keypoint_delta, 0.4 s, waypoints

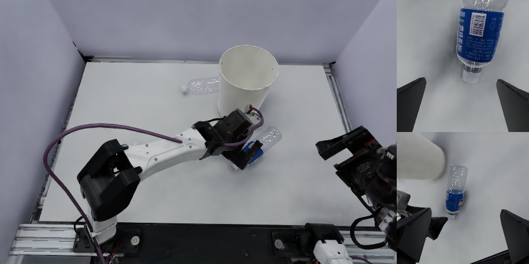R 341 528 210, 16 58 80, 73 48 -50, 93. L 127 713 300, 49 81 32, 68 -13 -72, 93. Camera 799, 1 88 47, 100 -1 0

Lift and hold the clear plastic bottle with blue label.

L527502506508491500521484513
